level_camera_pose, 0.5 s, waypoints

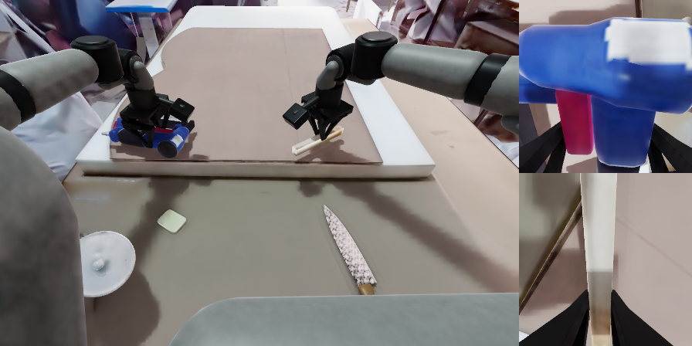R 153 387 512, 5 100 2, -56 1 83, 17. L -260 392 509, -5 100 0, -22 -1 -98, 61. Base. Camera 492, 0 72 70, 100 0 0
R538597378505600502444501583017 L435598377495600500478499402061 B500500500

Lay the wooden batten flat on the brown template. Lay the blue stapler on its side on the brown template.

R522598382505600502429502571000 L440598386495600502470500405019
